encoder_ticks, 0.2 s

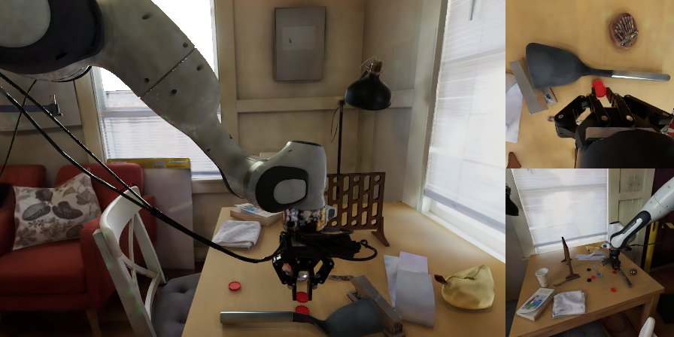R joints -23 41 3 -98 -5 138 -60, 625 -233 49, -2 -1 -100, -69 72 1, 31. Camera 187 -515 458, 70 68 -22, 69 -72 -3
1781,2517,2087,935,1993,3621,1364,31

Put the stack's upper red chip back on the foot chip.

1769,2531,2093,927,1995,3652,1339,20
